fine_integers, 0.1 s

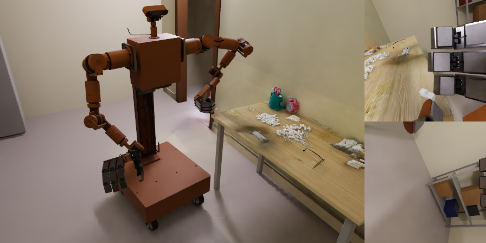R 505 -447 17, 58 15 -80, -16 99 7, 114, tips -129 -30 147, -226 -162 111, -205 -196 107, -176 -221 95. L 147 428 41, 84 43 -32, 52 -81 27, 13, tips -136 68 120, -117 89 117, -85 106 114, -62 131 103. Base. Camera 1584 -915 987, -71 52 -47, 59 81 0
50517,-44695,1678,-1738,24966,1484,11400,-12886,-2969,14737,-22608,-16212,11134,-20530,-19588,10675,-17649,-22117,9474,14656,42773,4130,-22971,-9125,-17595,1300,-13564,6778,12031,-11657,8872,11720,-8508,10645,11449,-6244,13075,10333,0,0,0

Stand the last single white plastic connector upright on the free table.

50509,-44713,1680,-1729,24962,1483,11400,-12892,-2985,14728,-22547,-16179,11193,-20500,-19570,10706,-17635,-22109,9494,17403,46605,5415,-22625,-13279,-16557,1181,-13537,6732,12087,-11614,8837,11740,-8496,10632,11444,-6197,13021,10313,0,-1,-6
